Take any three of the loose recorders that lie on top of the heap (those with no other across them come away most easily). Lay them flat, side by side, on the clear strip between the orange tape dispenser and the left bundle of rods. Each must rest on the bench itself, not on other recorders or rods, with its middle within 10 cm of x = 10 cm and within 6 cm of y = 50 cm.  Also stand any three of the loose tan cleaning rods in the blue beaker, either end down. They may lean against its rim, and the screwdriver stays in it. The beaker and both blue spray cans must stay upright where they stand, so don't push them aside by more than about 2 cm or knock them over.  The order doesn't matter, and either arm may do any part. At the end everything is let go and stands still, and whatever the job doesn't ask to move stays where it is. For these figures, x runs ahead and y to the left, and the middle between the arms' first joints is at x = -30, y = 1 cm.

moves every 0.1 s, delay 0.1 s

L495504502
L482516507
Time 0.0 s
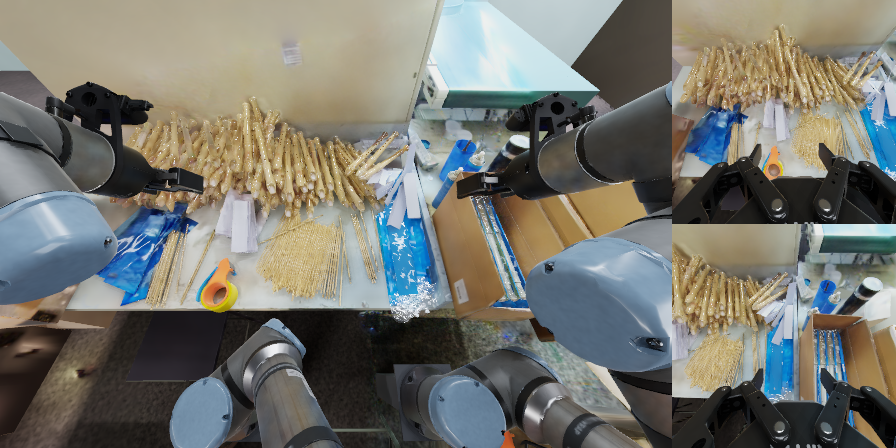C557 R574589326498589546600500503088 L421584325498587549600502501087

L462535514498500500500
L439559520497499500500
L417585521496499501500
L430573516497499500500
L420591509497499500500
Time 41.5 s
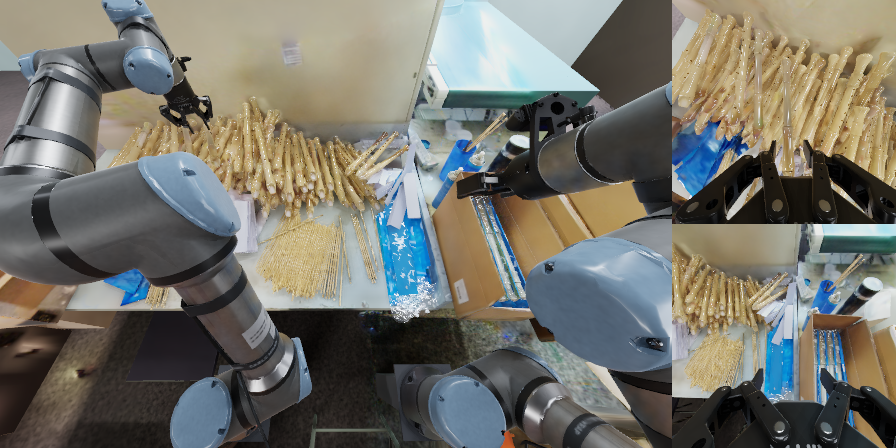C557 R574589326498589546600500503088 L387612415491598519590500544046

hold
L498505502
L497510505
L496515508
L494519511
L494520512
L494521512
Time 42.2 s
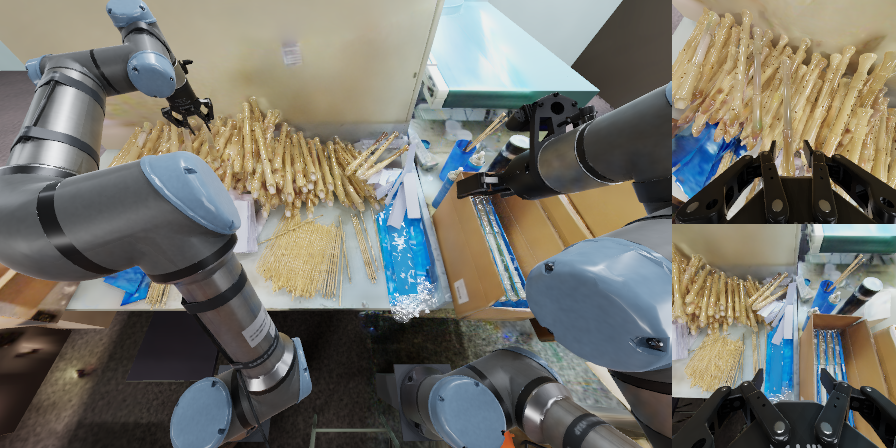C557 R574589326498589546600500503088 L386615417491598519590500544046

L493520513
L493520513
L493520513
L493520513
L493520513
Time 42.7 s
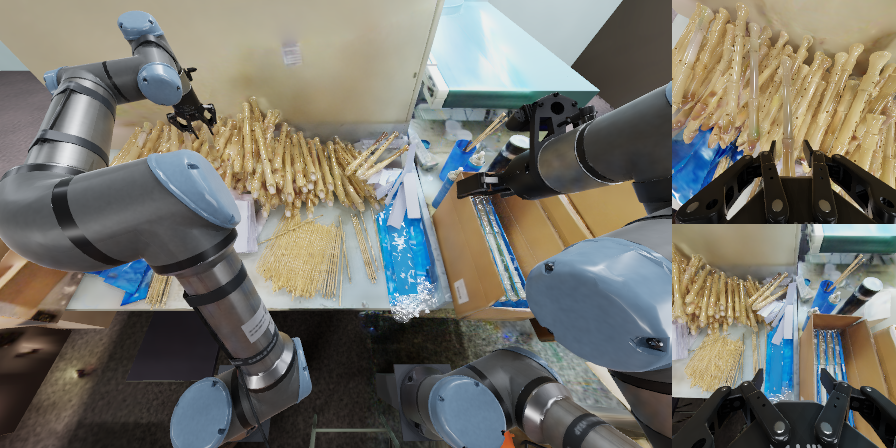C557 R574589326498589546600500503088 L385621420491598518590500544046

L493520513
L493520512
L494521511
L494522510
L495523509
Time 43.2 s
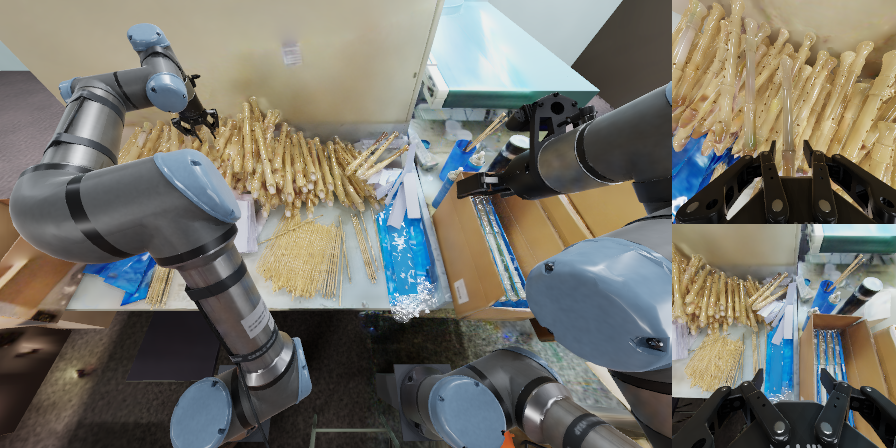C557 R574589326498589546600500503088 L383627424491598518590500544046

L495523508
L495523507
L496520506
L497517505
L498513503
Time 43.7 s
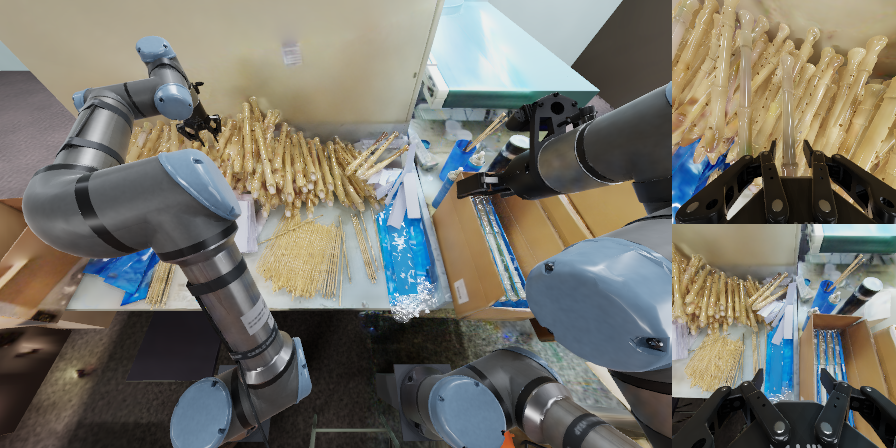C557 R574589326498589546600500503088 L382634426491598519590500544046

L498509502
L499506501
L499505501
L499503500500499500460
L499502500500499500460
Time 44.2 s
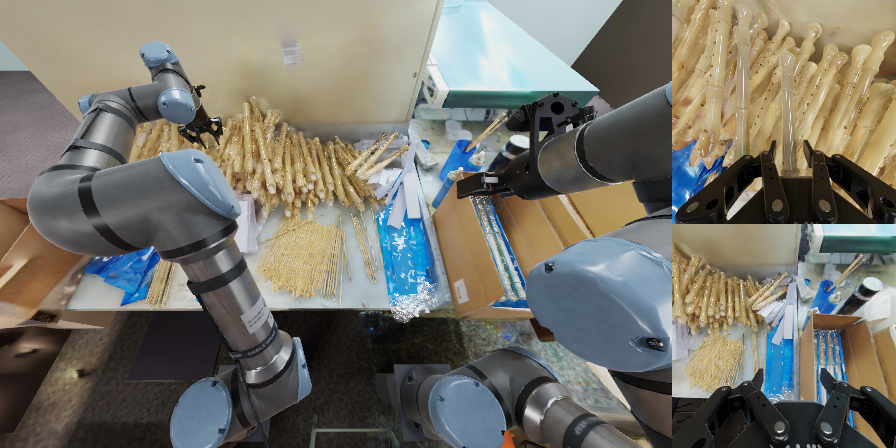C557 R574589326498589546600500503088 L381636427491598519590500544046

L499502500500499500460
hold
L499501500500500500462
L500501500500500500476
L500500500500500499478
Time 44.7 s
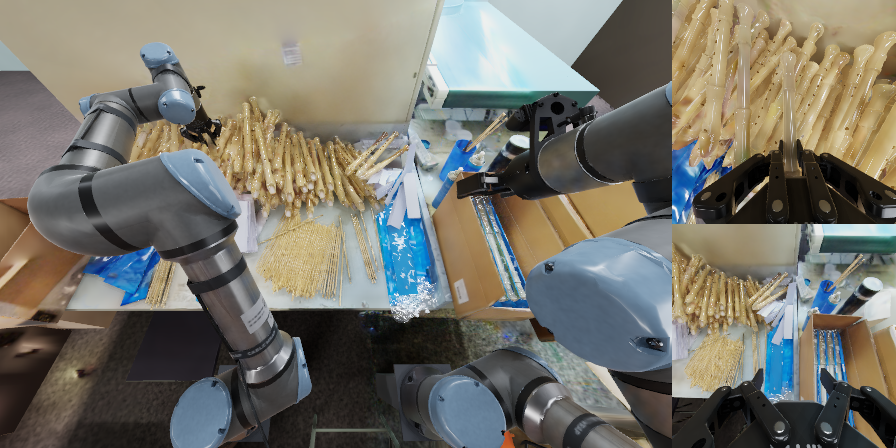C557 R574589326498589546600500503088 L381637427490598518589500545022

L501500500500500499478
L501500500500500499478
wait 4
L501484495500501501490
L501468491
L500457479504503502490
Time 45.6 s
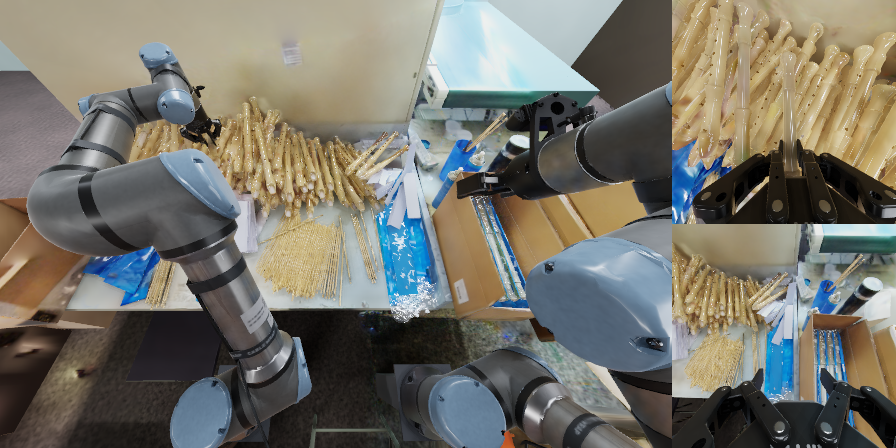C557 R574589326498589546600500503088 L381637427491598518589500545022

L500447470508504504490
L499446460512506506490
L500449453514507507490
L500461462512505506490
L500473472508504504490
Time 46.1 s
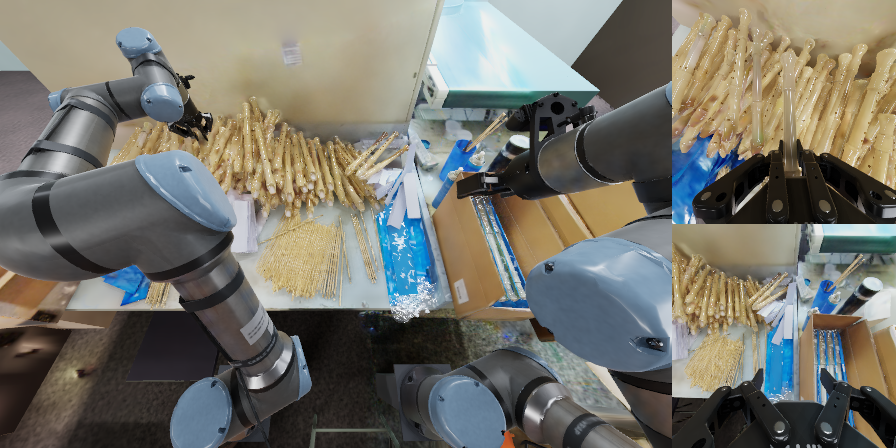C557 R574589326498589546600500503088 L381624418489596526591500541022

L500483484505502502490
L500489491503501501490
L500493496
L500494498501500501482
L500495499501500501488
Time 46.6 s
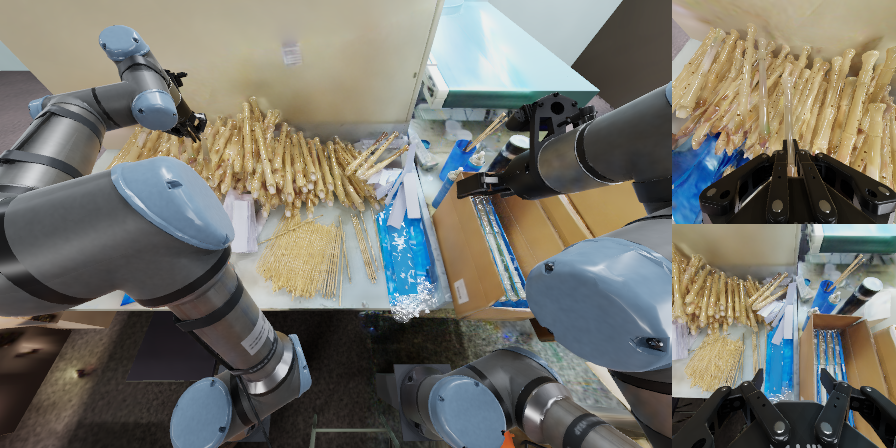C557 R574589326498589546600500503088 L381619412487594532592500539008

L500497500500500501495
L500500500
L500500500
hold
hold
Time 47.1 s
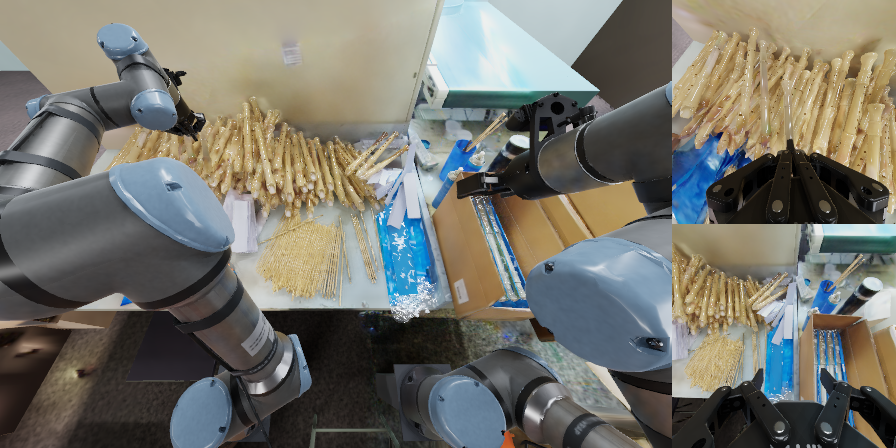C557 R574589326498589546600500503088 L381618412486594532592500539000

L502507499497500498540
L503513498495499497540
L504518497492499495540
L504524496490498495540
L504523496490498495536
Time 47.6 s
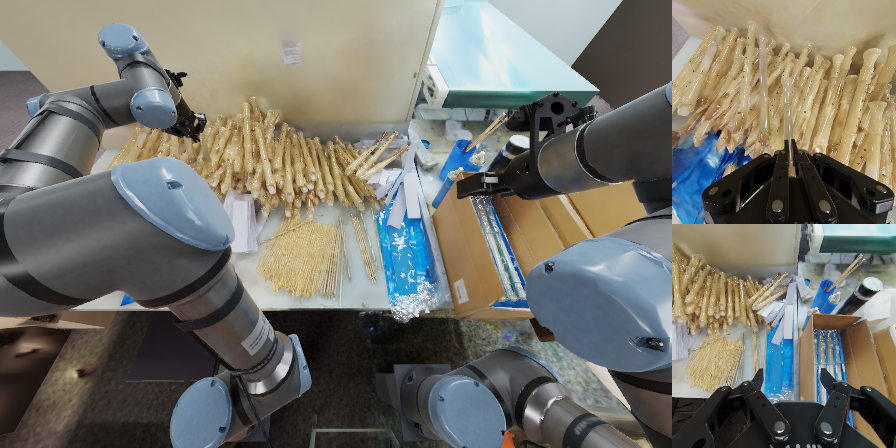C557 R574589326498589546600500503088 L381620411488595529592500539015

L503524497491498496522
L502525499493499496507
L502526500494499497500
L501527501494499497500
L501528501495499497500
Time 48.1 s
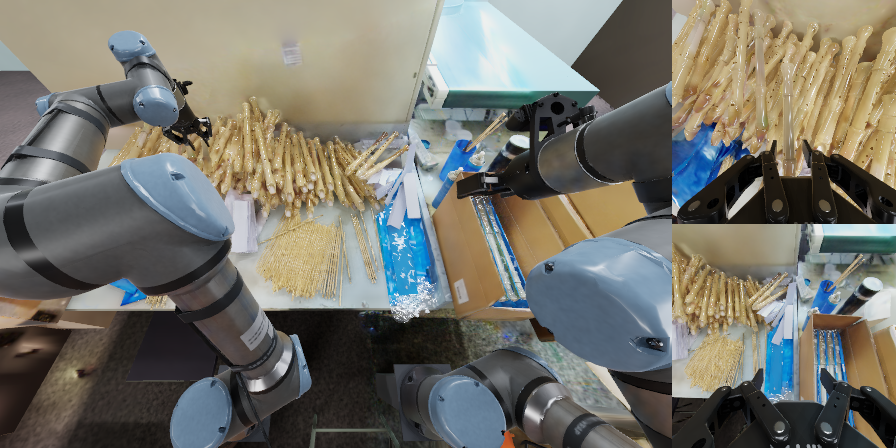C557 R574589326498589546600500503088 L382626410491597521591499541044

L501528501495499497500
L501523500496499498500
L500519501497500499500
L500516501
L500513501
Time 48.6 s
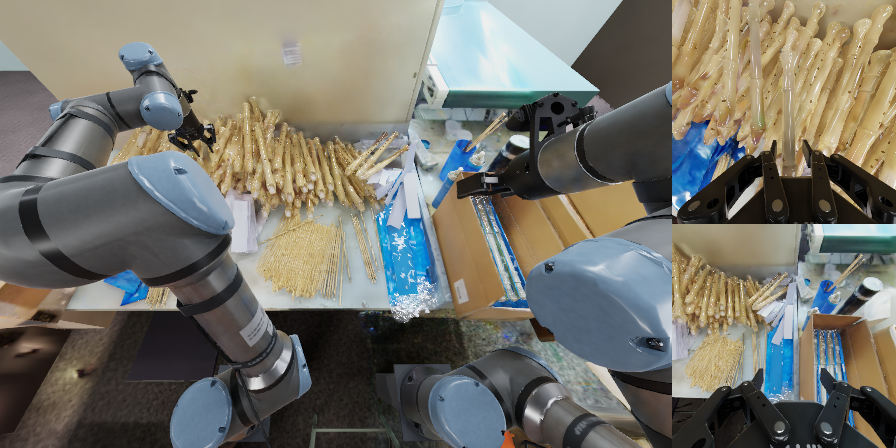C557 R574589326498589546600500503088 L383632411493598517591499541044

L500511501
L500509501
L500507501
L500506501499500499460
L500505501499500499460
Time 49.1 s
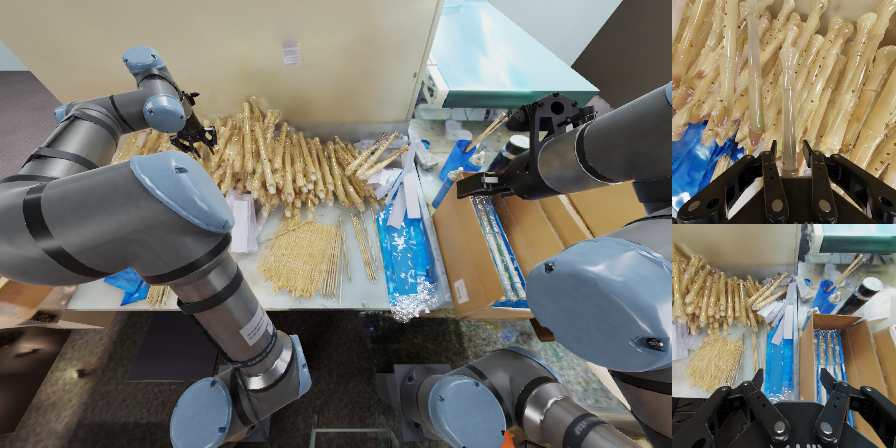C557 R574589326498589546600500503088 L383634411493598516591500541044

L500505501499500499460
L500503500
L500502500500500500464
L500501500500500500477
L500501500500500500477
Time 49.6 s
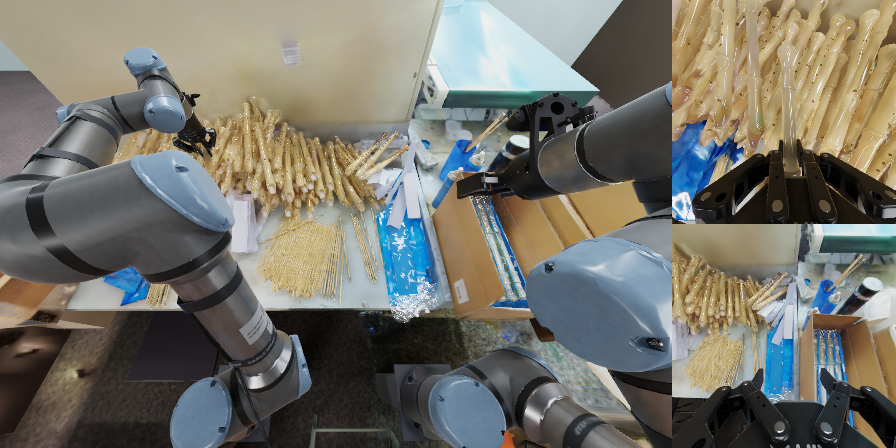C557 R574589326498589546600500503088 L382635411494599516591499541023

L500501500500500500477
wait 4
L500485495
L500469491501500500490
L500458479503502501490
L500448469505504502490
L500447459507505503490
L500451451507507503490
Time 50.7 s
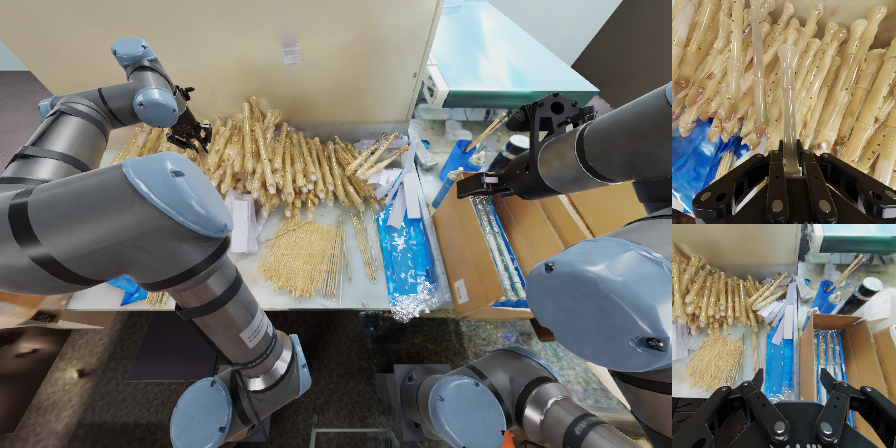C557 R574589326498589546600500503088 L383628407493598517592499540023

L500462461506505503490
L500474472504504502490
L500484484503502501490
L500491492
L500494496
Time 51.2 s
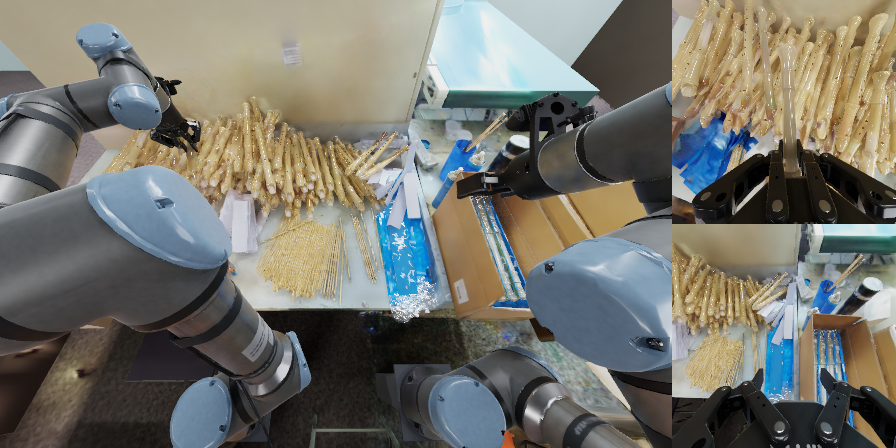C557 R574589326498589546600500503088 L383618397492597522594499535023

L500495498
L500496499
L500497499
hold
hold
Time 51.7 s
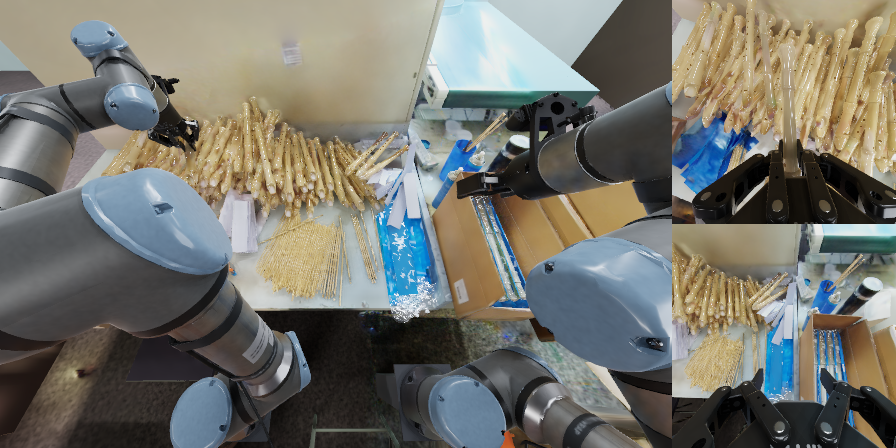C557 R574589326498589546600500503088 L383617396492597524594499535023

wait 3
L497502494499501500490
L489503476499504500490
L480505450499508500490
L474508421499513500490
L472512397499517500490
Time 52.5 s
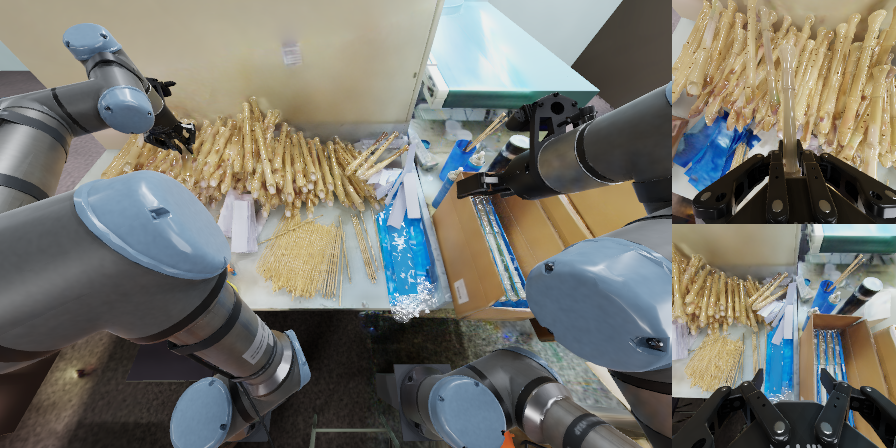C557 R574589326498589546600500503088 L380617391493597523595499532023

L476518380499519500490
L483524374500520500490
L493529380501520501490
L500529395501518501490
L504525421501514501490
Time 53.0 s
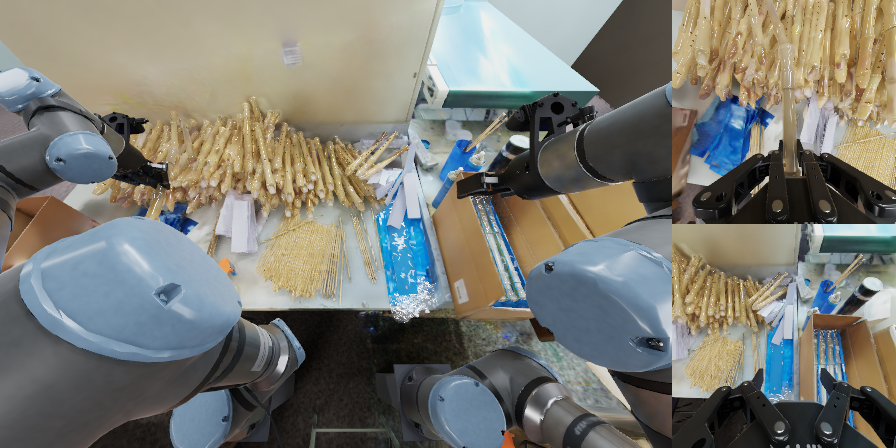C557 R574589326498589546600500503088 L373622357497597523599499514023

L505518448501509500490
L504511470501505500490
L502506485
L501503493
L501502497
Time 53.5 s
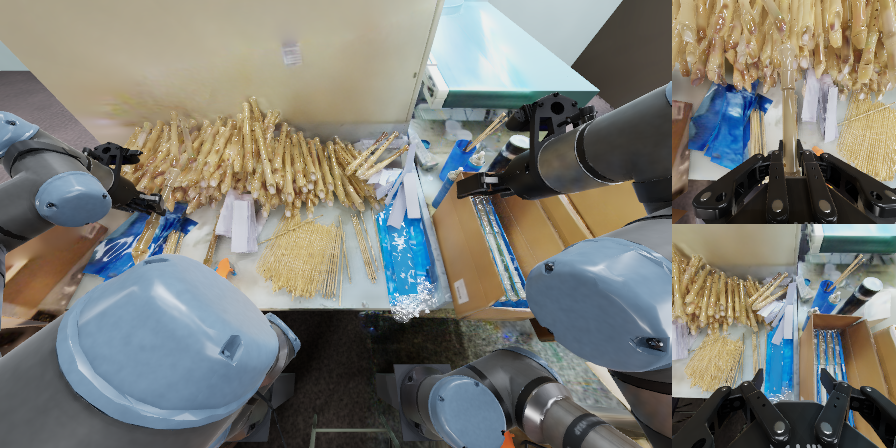C557 R574589326498589546600500503088 L374627341499597525600500504023

hold
hold
hold
hold
hold
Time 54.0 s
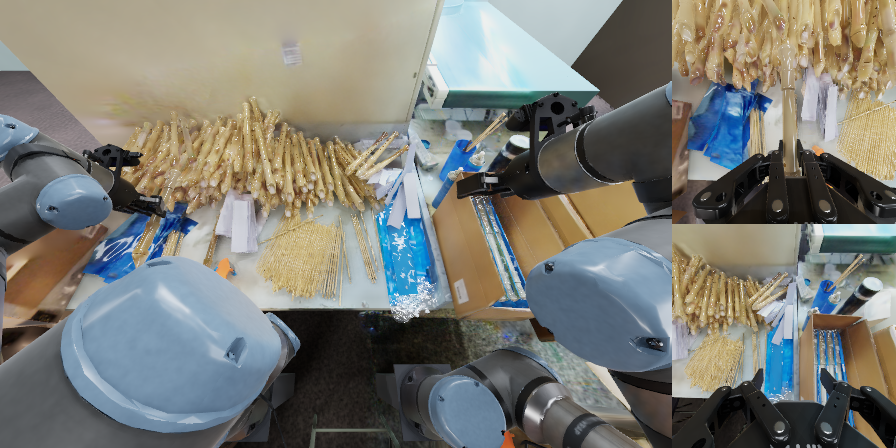C557 R574589326498589546600500503088 L374628340499597525600500504023

L498506501
L494524504
L490550506
L487579506
L488603504
L493619499
L501624494
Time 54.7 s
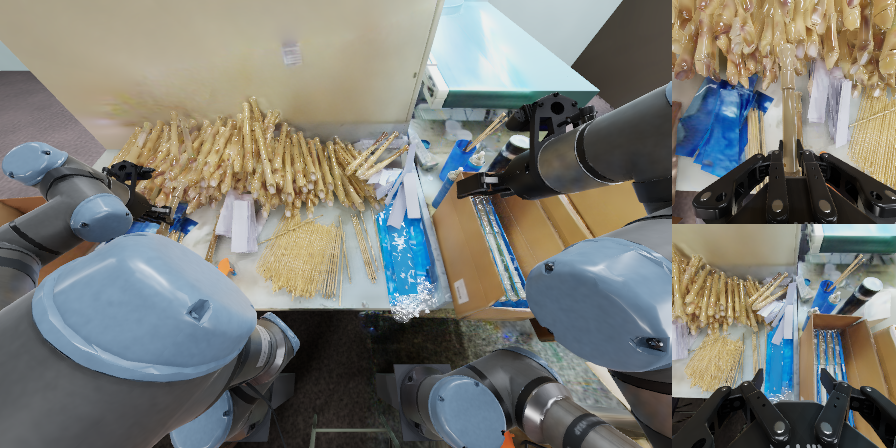C557 R574589326498589546600500503088 L371644342499597525600500504022

L508618488
L513602485
L513577486
L511551489
L507530493
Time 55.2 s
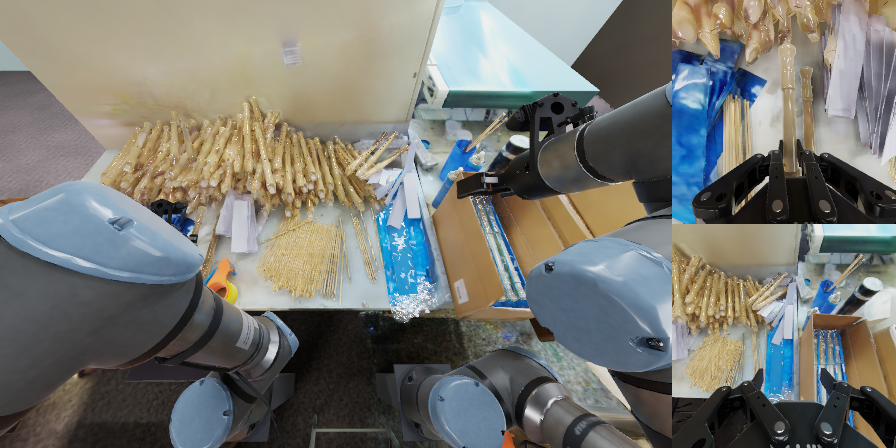C557 R574589326498589546600500503088 L373676339499597525600500504022

L504516496
L502508498
L501504499
L500502499
hold
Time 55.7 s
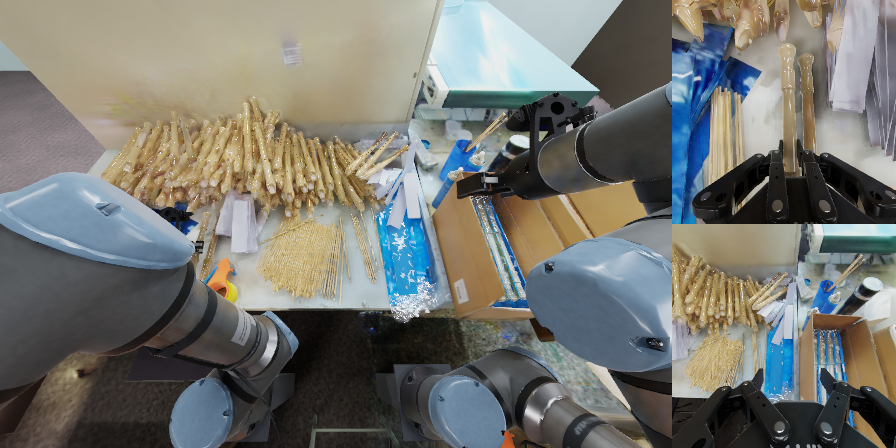C557 R574589326498589546600500503088 L374682338499597525600500504022

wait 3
L500504501
L500509501
L500511501
L500512501
L501512500
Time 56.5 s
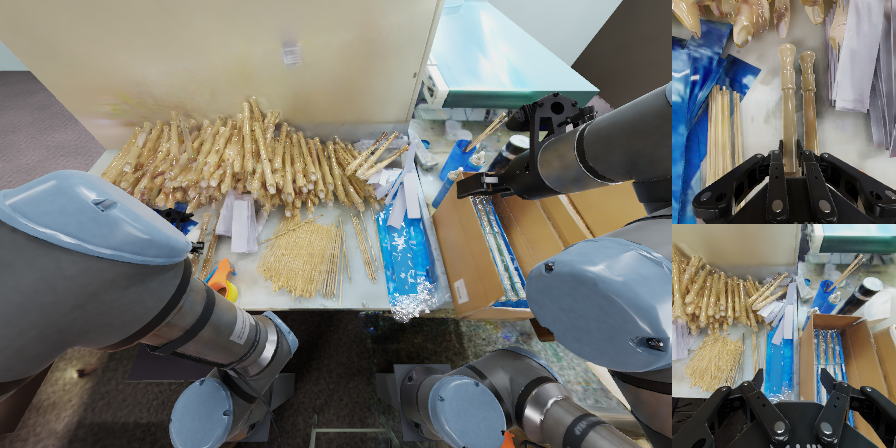C557 R574589326498589546600500503088 L374684338499597525600500504022

L501510500
L501508500
L501506500
L500504500500500500514
L500502500500500500508
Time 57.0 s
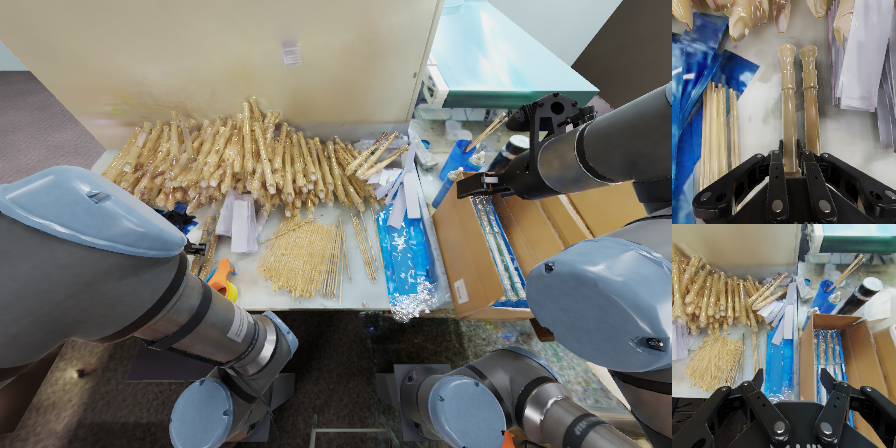C557 R574589326498589546600500503088 L374686338499597525600500504022

L500501500500500500508
L500501500500500500508
L500501500500500500508
L500501500
L500500500
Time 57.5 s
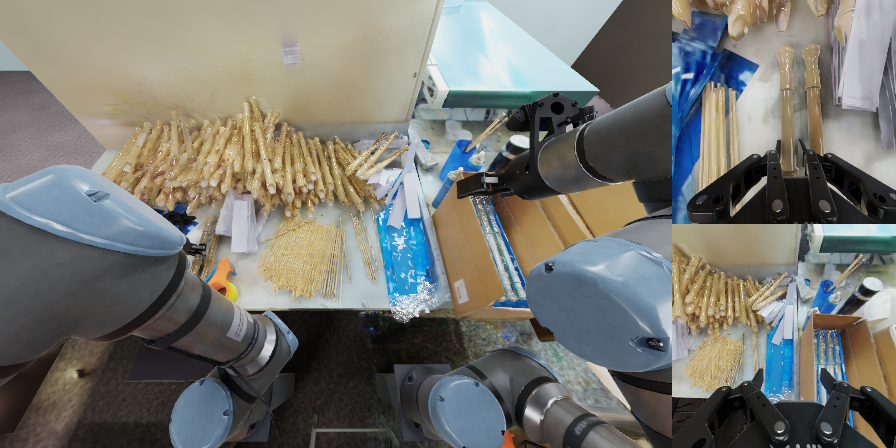C557 R574589326498589546600500503088 L374687338499597525600500504030

L501500500
hold
hold
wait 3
L499478506500499500516
L498456511501498501516
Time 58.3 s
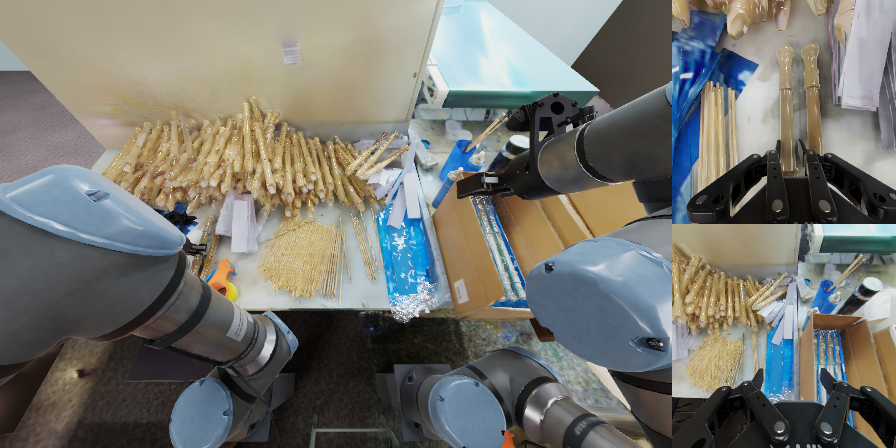C557 R574589326498589546600500503088 L374687338499597525600499504030

L494441528502495501516
L491434543502492501516
L489433557503490501509
L488434565503488501500
L490450552503491501500
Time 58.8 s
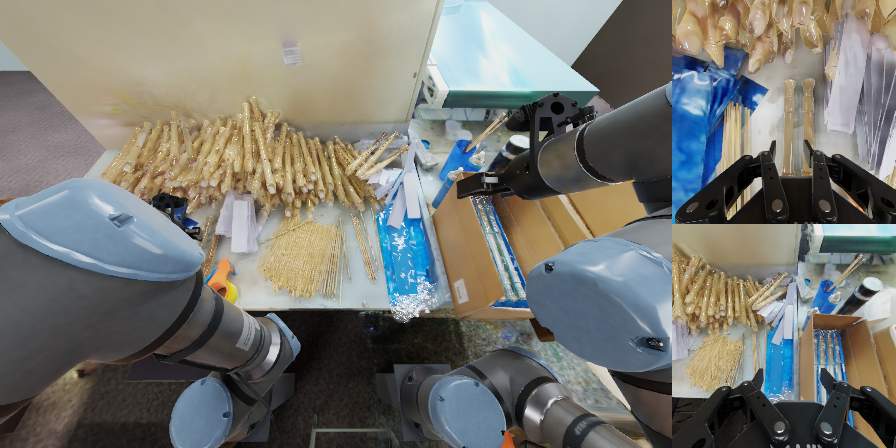C557 R574589326498589546600500503088 L373671347497596526600500510046

L490452555503491501500
L490454558503490501500
L488452565503490500500
L487449572503489500500
L486448576503489500500
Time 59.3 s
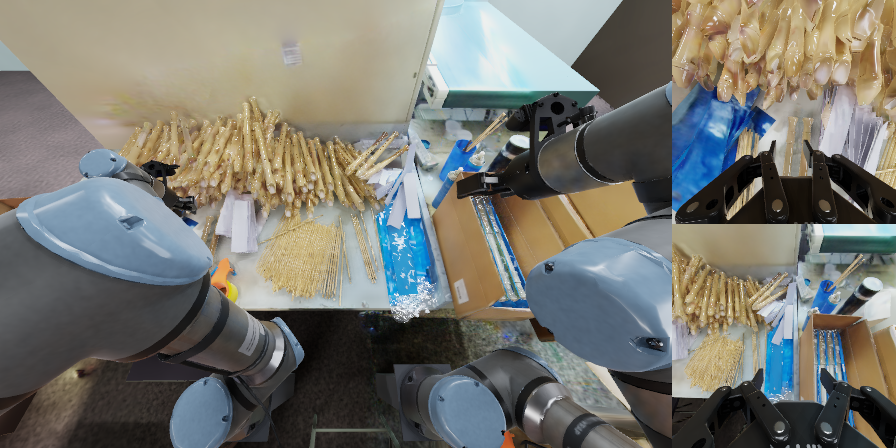C557 R574589326498589546600500503088 L369656365493595529598501520046

L490460559502492500500
L489461560502492501500
L489461562502492501500
L487457568502492501500
L486454574502491501500
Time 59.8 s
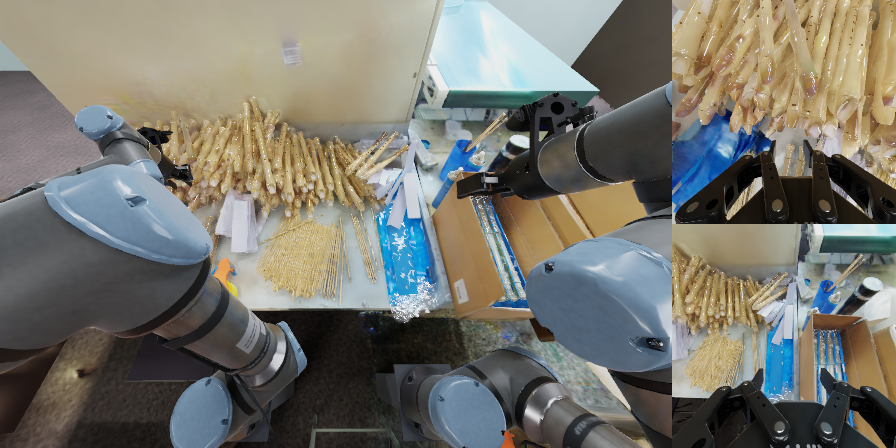C557 R574589326498589546600500503088 L366642385490595531596500529046

L486452578502491500500
L489463560501493500500
L489463561502492500500
L489462562502492500500
L488458569502491501500
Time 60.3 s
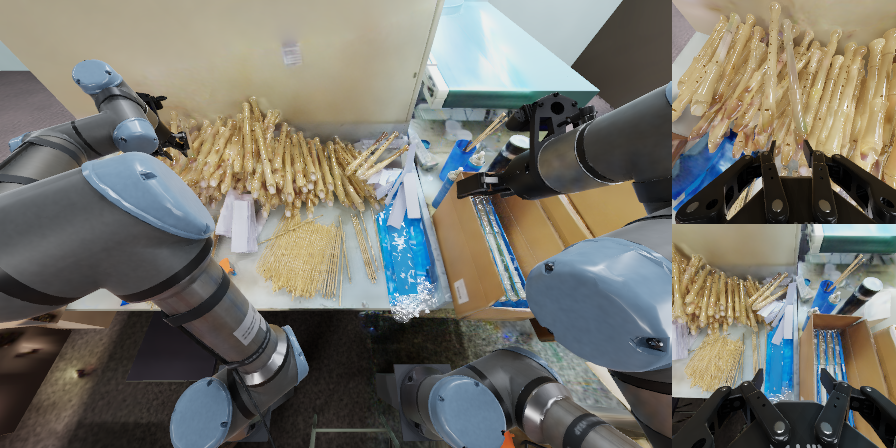C557 R574589326498589546600500503088 L362629405487594532593500537046

L487454575502491501500
L490465558502493501500
L493476540501495500500
L496488522
L497495511
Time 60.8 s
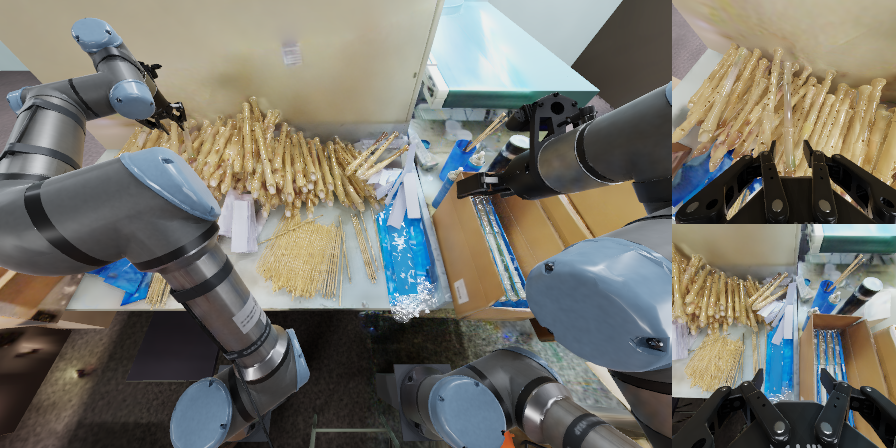C557 R574589326498589546600500503088 L359618424484593533589500545046

L498499505
L499500502
hold
hold
hold
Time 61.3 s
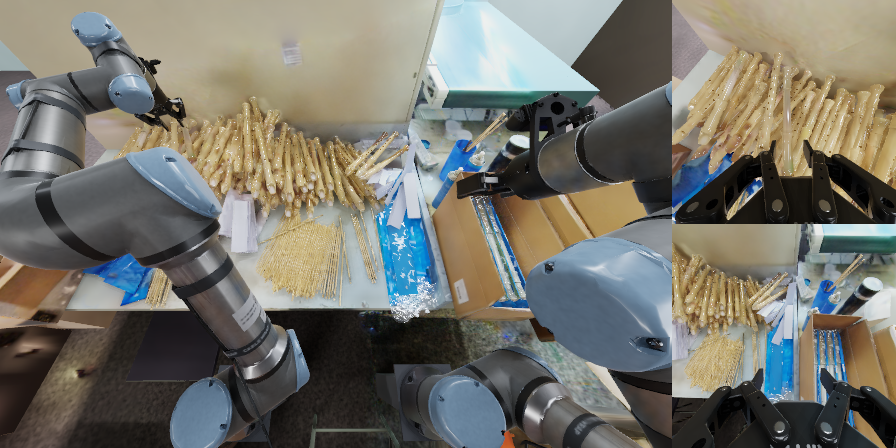C557 R574589326498589546600500503088 L359617426484593533589500546046

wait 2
L499506502
L497511505
L495515509
L494518511
L494519512
L494519513
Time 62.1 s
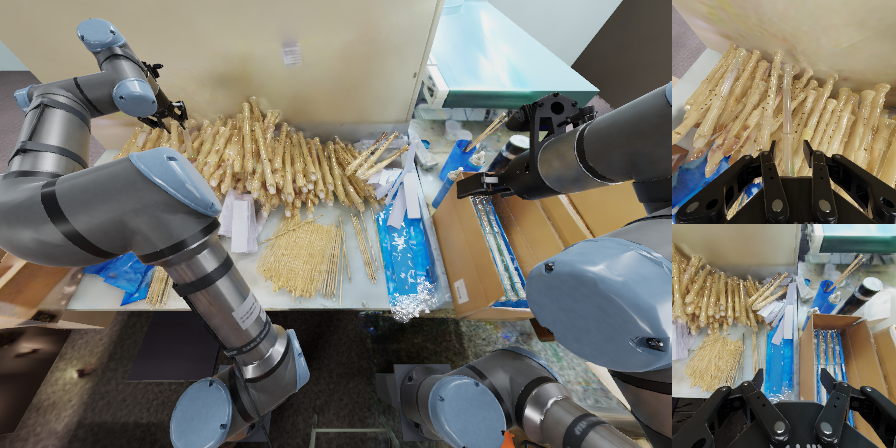C557 R574589326498589546600500503088 L358620427484593532589500546046

L495515510
L495515510
L495516510
L495517511
L494518512
